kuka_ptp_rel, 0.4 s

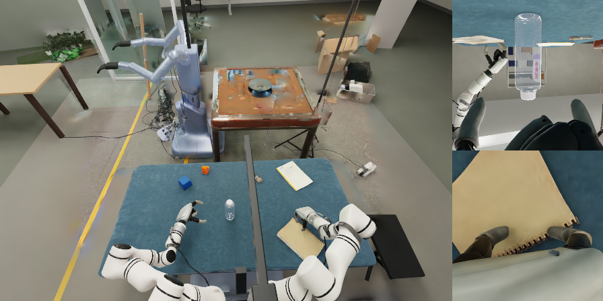R joints 45 -66 -6 -85 -51 29 -12, 361 -379 22, -33 13 -94, 94 12 -31, 51, tips 4 93 129, -4 138 140, -16 84 83, -30 82 72, -46 85 63. L joints -32 -81 -13 -100 54 59 -5, 425 159 136, 20 -95 -24, 98 21 0, 92, tips 25 69 142, 32 150 143, 36 81 84, 45 81 68, 59 83 57. Camera -127 42 1236, 67 -3 -74, -7 -100 -3

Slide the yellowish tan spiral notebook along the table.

R: PTP_REL {A1 3.16, A2 -0.29, A3 -4.53, A4 -10.92, A5 11.56, A6 10.32, A7 -9.20}
R: GRIP(58.0)
L: GRIP(98.0)
